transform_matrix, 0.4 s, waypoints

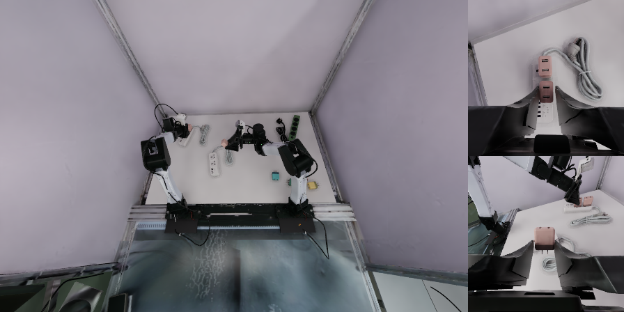R 350 53 174, 5 100 -3, 97 -5 -25, 41. L 533 357 70, 78 -25 -57, -34 -94 -5, 29. Camera -190 -9 958, 50 3 -86, 0 -100 -4
right matrix: 0.250 0.967 0.048 0.350 0.016 -0.054 0.998 0.053 0.968 -0.249 -0.029 0.174; gripper: 0.041
left matrix: 0.523 -0.339 0.782 0.533 -0.230 -0.940 -0.253 0.357 0.821 -0.047 -0.569 0.070; gripper: 0.029

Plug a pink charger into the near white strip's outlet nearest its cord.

right matrix: 0.246 0.968 0.055 0.350 0.012 -0.060 0.998 0.053 0.969 -0.245 -0.026 0.173; gripper: 0.028
left matrix: 0.571 -0.336 0.749 0.524 -0.223 -0.942 -0.252 0.356 0.790 -0.023 -0.613 0.102; gripper: 0.060
